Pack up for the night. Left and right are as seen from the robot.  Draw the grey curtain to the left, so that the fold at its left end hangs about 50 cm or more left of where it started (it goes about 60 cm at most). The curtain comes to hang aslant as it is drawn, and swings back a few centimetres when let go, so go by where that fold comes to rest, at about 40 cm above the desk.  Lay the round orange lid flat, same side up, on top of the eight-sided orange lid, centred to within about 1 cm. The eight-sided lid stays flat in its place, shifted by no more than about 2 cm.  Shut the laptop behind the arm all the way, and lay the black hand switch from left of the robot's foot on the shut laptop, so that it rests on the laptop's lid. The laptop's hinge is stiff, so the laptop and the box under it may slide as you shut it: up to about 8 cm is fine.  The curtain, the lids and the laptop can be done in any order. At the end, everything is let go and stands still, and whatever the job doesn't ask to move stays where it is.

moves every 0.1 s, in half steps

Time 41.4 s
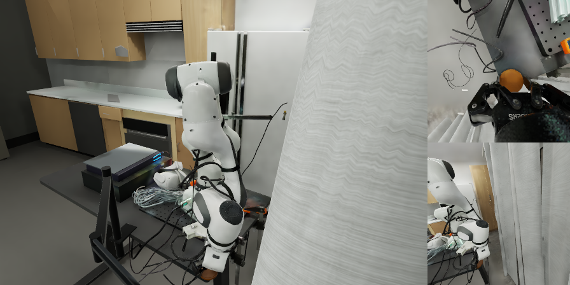C522 R496694421479593529582501557067e491531458

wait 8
R500478492
R501458482
R525434483499490499490
R551418488496478499490
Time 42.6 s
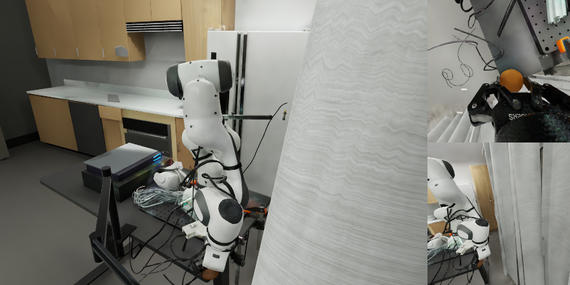C522 R498690419481594529581499558067e492530460

R599426519493458496490
R636442552489442494490
R655458585489432494490
R664468599487426493490
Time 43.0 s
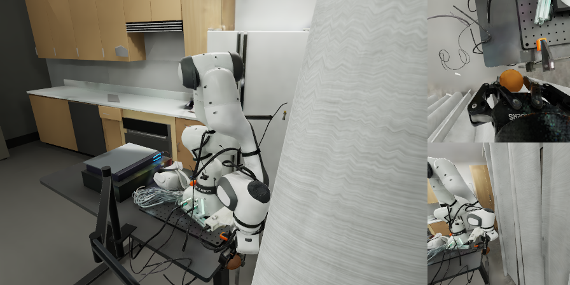C522 R519683424479596521562497578067e502525470

R657476606487424493490
R648480606487422493490
R638484613489420494490
R633488619490420496490
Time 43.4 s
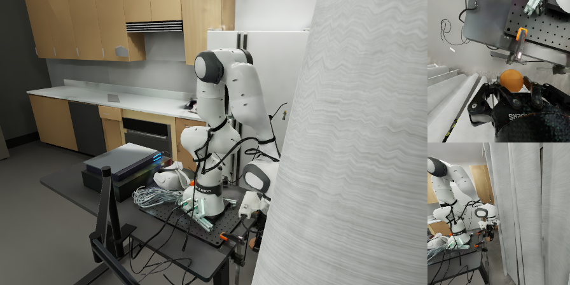C522 R544682441478597510526496596067e512522482

R623492629491420497490
R614494637493418499490
R600494649493418499490
R589496658494418500490
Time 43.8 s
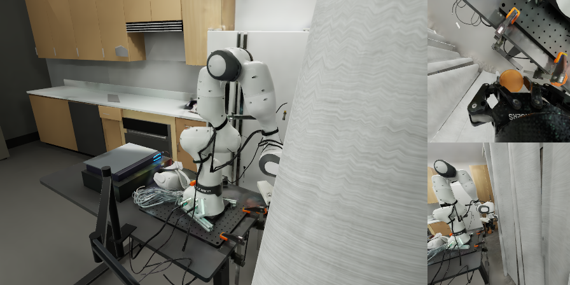C522 R562681464476597500485496599067e518521491

R574496665493420501490
R564496669492418503490
R544494672489418506490
R530494678487418507490
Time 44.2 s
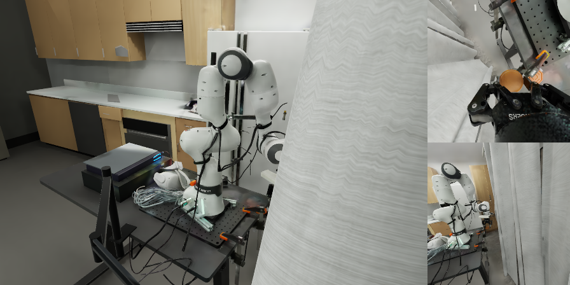C522 R570681491476596488444497583067e521521497

R519492675486426509490
R512492674487430507490
R510492644492446506490
R511494617494458503490
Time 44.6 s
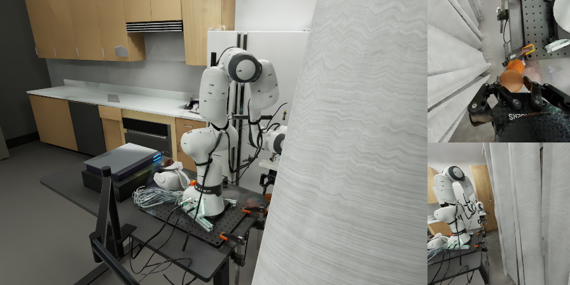C522 R570680517478594472417497555067e525523497

R513498572497476500490
R515500537499490499490e531514469
R516500515
R516500507
